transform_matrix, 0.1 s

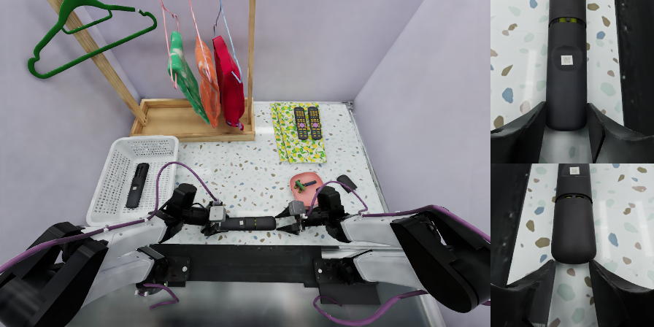R 150 -98 21, -5 95 -31, 100 4 -3, 37. L 147 95 21, -2 -89 -45, -99 -3 10, 46. Camera 29 26 703, 47 0 -88, 1 -100 0
right matrix: 0.014 0.999 -0.047 0.150 0.313 0.040 0.949 -0.098 0.950 -0.028 -0.312 0.021; gripper: 0.037
left matrix: 0.104 -0.994 -0.017 0.147 -0.446 -0.031 -0.894 0.095 0.889 0.100 -0.447 0.021; gripper: 0.046

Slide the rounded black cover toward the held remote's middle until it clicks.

right matrix: 0.002 0.999 -0.040 0.149 0.300 0.038 0.953 -0.102 0.954 -0.014 -0.300 0.024; gripper: 0.036
left matrix: 0.102 -0.995 -0.018 0.146 -0.447 -0.030 -0.894 0.095 0.889 0.099 -0.448 0.021; gripper: 0.000
